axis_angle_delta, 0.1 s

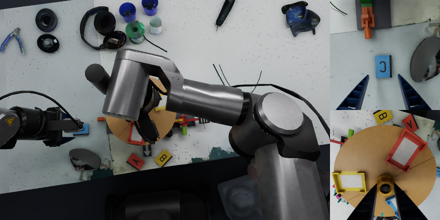R 372 5 175, 1 1 -100, -32 95 1, 32. L 346 263 52, -1 -33 -94, -100 5 -1, 57. Camera 241 -57 859, 17 -2 -99, -11 -99 0

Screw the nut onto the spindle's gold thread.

right position: 0.0 0.0 0.0; rotation: 0.25 -0.78 -0.58 0.1; gripper: 2.0
left position: 0.0 0.0 0.0; rotation: 0.74 0.52 0.43 0.1; gripper: 5.7
